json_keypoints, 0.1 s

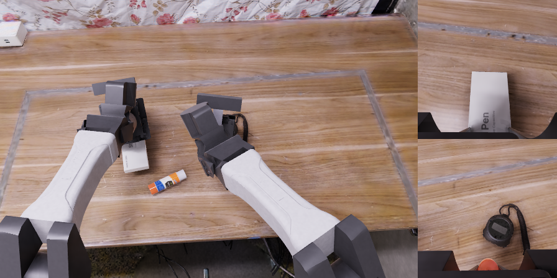R 514 -43 72, 72 -12 -68, -19 -98 -3, 24. L 566 173 51, 62 12 -78, 16 -99 -2, 50. Camera 150 -2 760, 48 -3 -88, -7 -100 0
{"right": {"points": [427.0, -28.3, 154.0, 517.9, -20.8, 72.9, 509.7, -64.3, 71.7]}, "left": {"points": [492.1, 158.9, 143.7, 572.0, 138.7, 49.8, 560.8, 207.6, 51.4]}}

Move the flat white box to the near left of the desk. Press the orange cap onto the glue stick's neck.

{"right": {"points": [412.8, -48.2, 162.5, 501.6, -31.8, 81.3, 498.1, -69.0, 78.5]}, "left": {"points": [461.0, 173.6, 167.5, 545.2, 157.4, 77.7, 533.8, 219.7, 78.1]}}
